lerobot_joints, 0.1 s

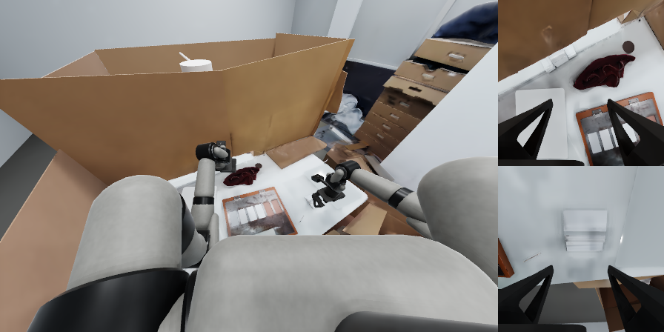R joints -14 53 -29 -101 48 74 0, 412 -304 64, 0 0 -100, 37 -93 0, 89. L joints 2 4 1 -121 23 89 20, 538 191 179, 48 1 -87, 0 -100 -1, 89. Torso joints 704. Base. Camera 65 60 693, 69 1 -72, 0 -100 -1
{"right_j1.pos": -14.5, "right_j2.pos": 52.7, "right_j3.pos": -28.8, "right_j4.pos": -100.7, "right_j5.pos": 48.0, "right_j6.pos": 74.4, "right_j7.pos": -0.2, "right_grip.pos": 99, "left_j1.pos": 1.7, "left_j2.pos": 4.1, "left_j3.pos": 1.4, "left_j4.pos": -121.0, "left_j5.pos": 23.1, "left_j6.pos": 89.3, "left_j7.pos": 19.5, "left_grip.pos": 99, "t1.pos": 704.1, "forward.pos": 0.0, "left.pos": 0.0, "turn_left.pos": 0.0}

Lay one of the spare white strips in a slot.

{"right_j1.pos": -16.3, "right_j2.pos": 52.2, "right_j3.pos": -32.6, "right_j4.pos": -96.4, "right_j5.pos": 47.3, "right_j6.pos": 71.4, "right_j7.pos": -1.1, "right_grip.pos": 100, "left_j1.pos": 1.7, "left_j2.pos": 4.1, "left_j3.pos": 1.4, "left_j4.pos": -121.0, "left_j5.pos": 23.1, "left_j6.pos": 89.3, "left_j7.pos": 19.5, "left_grip.pos": 99, "t1.pos": 704.1, "forward.pos": -0.1, "left.pos": -0.1, "turn_left.pos": 0.0}
